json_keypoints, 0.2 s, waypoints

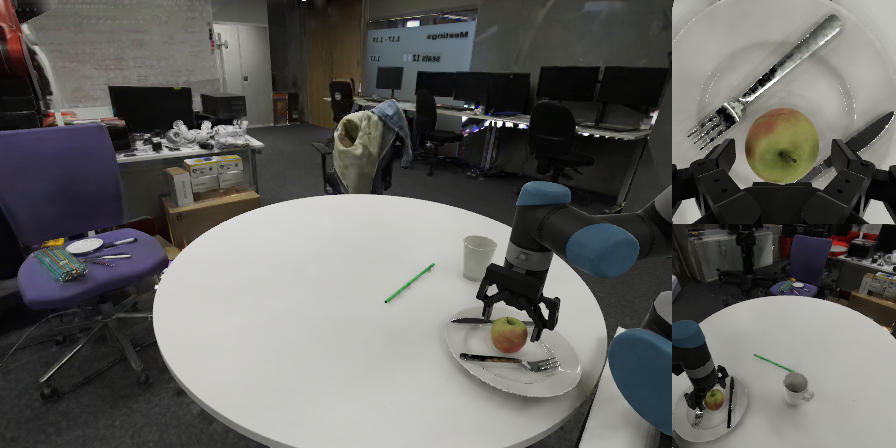R 311 -56 65, -1 1 -100, 100 0 -1, 85. Camera 174 611 562, 62 -66 -42, -73 -69 0
{"arm": {"points": [311.3, -57.0, 184.7, 258.2, -55.9, 65.0, 363.0, -55.7, 64.4]}}

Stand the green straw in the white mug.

{"arm": {"points": [346.5, -79.9, 219.8, 294.1, -80.1, 99.8, 398.8, -79.6, 99.8]}}
